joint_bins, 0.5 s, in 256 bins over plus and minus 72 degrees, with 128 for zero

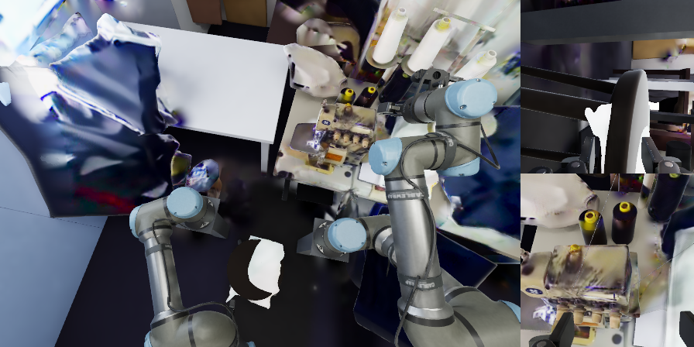R joints -72 -54 -110 -78 84 15, 372 -351 432, 49 2 -87, 2 -100 -1, 88. L joints -238 -173 -68 -99 117 -261, -371 85 -293, 95 7 -31, 31 3 95, 43. Camera -146 -14 1092, 33 7 -94, 20 -98 0

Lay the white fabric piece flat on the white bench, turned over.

128 128 128 128 128 128 255 128 128 128 128 128 128 0
